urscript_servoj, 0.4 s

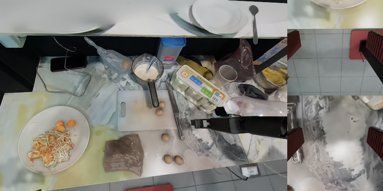R joints -48 82 82 -92 19 110 39, 542 -147 64, 27 1 -96, -1 -100 -1, 86. L joints 50 72 -95 -113 -48 143 -49, 370 463 143, 0 1 -100, -2 -100 -1, 86. Camera 433 176 618, 40 -14 -91, -10 -99 11
servoj([-0.8390, 1.4373, 1.4395, -1.6100, 0.3395, 1.9178, 0.6881]) # right
rq_move(0) # right
servoj([0.8727, 1.2604, -1.6521, -1.9802, -0.8358, 2.5023, -0.8614]) # left
rq_move(0) # left

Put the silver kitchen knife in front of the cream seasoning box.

servoj([-0.7396, 1.5358, 1.2408, -1.5246, 0.2214, 1.7714, 0.7924]) # right
